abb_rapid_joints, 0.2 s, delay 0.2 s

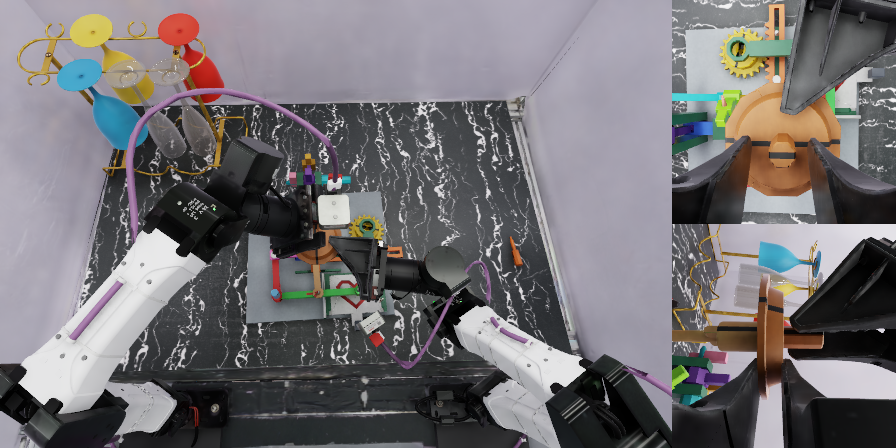R joints 31 80 27 52 -50 -95, 272 -15 229, 15 99 -3, -8 4 100, 15. L joints -35 95 96 -55 34 44, 286 18 258, 9 -74 -67, -100 -4 -8, 41. Camera 73 -3 839, 37 -2 -93, -2 -100 1
T_ROB_R: MoveAbsJ [30.6,79.9,27.2,51.8,-50.0,-95.0], vmax, fine, tool0;
T_ROB_R: g_MoveTo 15.0;
T_ROB_L: MoveAbsJ [-34.8,94.6,96.0,-55.2,33.9,43.6], vmax, fine, tool0;
T_ROB_L: g_MoveTo 41.3;

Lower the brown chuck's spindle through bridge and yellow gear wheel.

T_ROB_R: MoveAbsJ [30.7,79.8,27.3,51.6,-49.9,-95.0], vmax, fine, tool0;
T_ROB_R: g_MoveTo 0.0;
T_ROB_L: MoveAbsJ [-34.8,94.6,95.9,-55.5,34.1,43.5], vmax, fine, tool0;
T_ROB_L: g_MoveTo 0.0;
